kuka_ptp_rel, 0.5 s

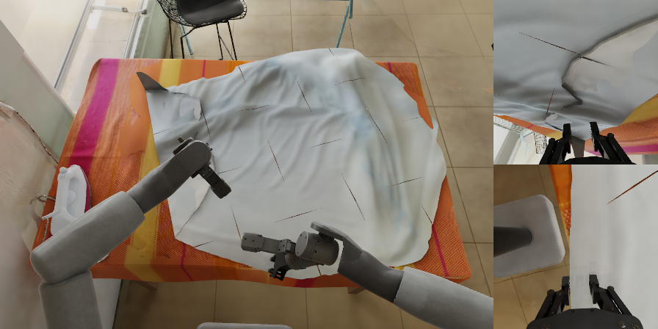R joints 110 56 -112 -121 70 57 29, 328 -102 42, 5 33 -94, 98 -21 -2, 25. L joints -118 13 129 -65 -12 0 -59, 638 120 120, 50 10 -86, -58 77 -25, 25. Camera 130 -58 1013, 47 3 -88, 2 -100 -3

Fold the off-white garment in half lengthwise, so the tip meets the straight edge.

R: PTP_REL {A1 8.90, A2 12.16, A3 -9.03, A4 1.57, A5 -20.16, A6 -13.44, A7 24.09}
R: GRIP(24.9)
L: PTP_REL {A1 3.97, A2 -2.70, A3 -1.36, A4 5.83, A5 5.88, A6 -8.72, A7 -0.65}
L: GRIP(25.2)
